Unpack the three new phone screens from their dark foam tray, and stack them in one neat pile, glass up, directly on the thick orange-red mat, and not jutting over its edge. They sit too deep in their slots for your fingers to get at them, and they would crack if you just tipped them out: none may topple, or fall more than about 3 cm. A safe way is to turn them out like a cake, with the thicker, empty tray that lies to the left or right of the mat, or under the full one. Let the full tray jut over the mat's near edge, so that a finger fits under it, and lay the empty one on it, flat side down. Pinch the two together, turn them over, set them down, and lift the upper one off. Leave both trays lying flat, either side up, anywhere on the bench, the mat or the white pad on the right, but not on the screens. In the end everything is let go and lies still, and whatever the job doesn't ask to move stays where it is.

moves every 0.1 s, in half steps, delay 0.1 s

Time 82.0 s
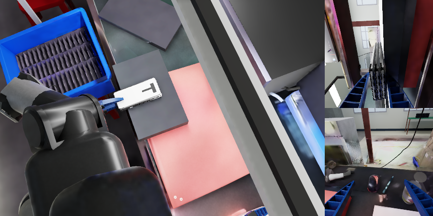C573 R593730230584529547549502413102e478718160 L464763338594500535500600500030e400699318

L500500500500500500476
L500500500500500500476
L500500500500500500476
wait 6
L511458489
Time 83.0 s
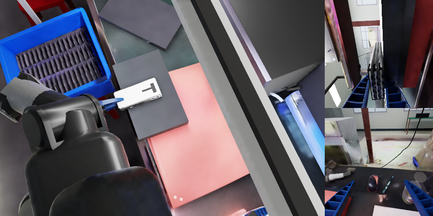C573 R593730230584529547549502413102e478718160 L464763338594500535500600500026e399697319

L524416478
L536398465
L545402458
L528442475
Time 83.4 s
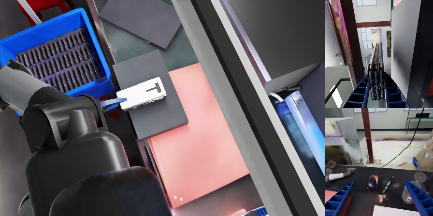C573 R593730230584529547549502413102e478718160 L470747333594501535499600501025e395687324

L507480494
hold
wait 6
L500500500457500482490
L500500500416500467490
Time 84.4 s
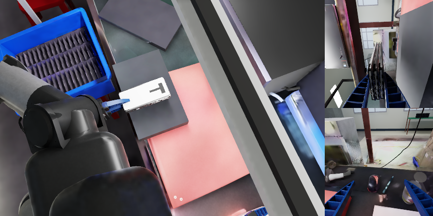C573 R593730230584529547549502413102e478718160 L472743331594500535502600493025e394683325

L503502499404500465490
L503500499404500465490
L503500499405500463490
L503500499405500463490
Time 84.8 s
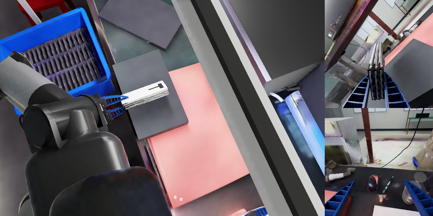C573 R593730230584529547549502413102e478718160 L472743331593500536526568431025e396683329

L501500498405502463490
L501500498403502462490
L502502501404500465490
L502502501406500465490
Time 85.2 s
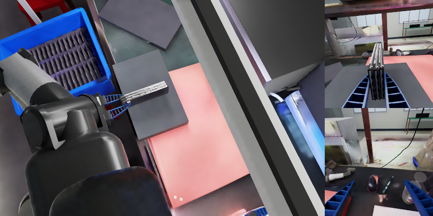C573 R593730230584529547549502413102e478718160 L472743331593500536536495407025e399684332

L503500499405500463490
L503500499405502463490
L501502498404502465490
L500502500406500465490e502500501
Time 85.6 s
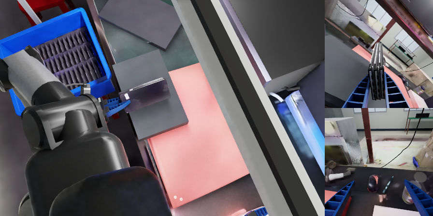C573 R593730230584529547549502413102e478718160 L472743331593500536524426437025e402685335

L500502500406500465490e499500497
L500500500405500463490
L501500498447500480490
L503502499491500496490
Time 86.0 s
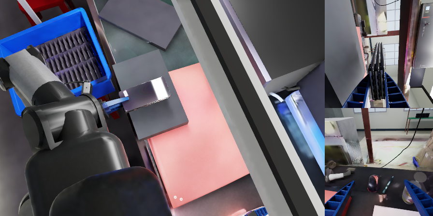C573 R593730230584529547549502413102e478718160 L472743330593500536501400498025e403685335

hold
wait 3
L510506496499500502490e505504504
L543522485496500509490e516514509
L583536461489504515490e531524515
